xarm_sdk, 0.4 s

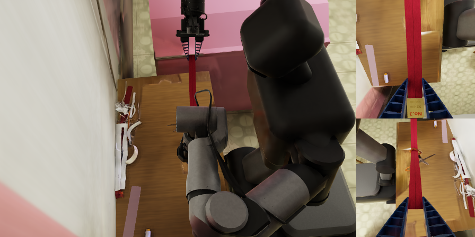R 218 -357 270, 4 64 -76, 100 -7 0, 25. L 245 87 261, 0 0 -100, -100 7 0, 24. Camera 340 468 1214, -4 -51 -86, -100 8 0
right.set_servo_cartesian([217.8, -357.2, 269.6, 179.9, -40.2, 86.3])
right.set_gripper_position(213)
left.set_servo_cartesian([245.3, 86.7, 261.1, 179.7, -0.2, -93.8])
left.set_gripper_position(203)

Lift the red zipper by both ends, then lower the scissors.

right.set_servo_cartesian([216.9, -355.0, 268.6, 180.0, -40.0, 86.3])
right.set_gripper_position(189)
left.set_servo_cartesian([246.1, 88.0, 262.4, 179.9, -0.1, -93.8])
left.set_gripper_position(173)
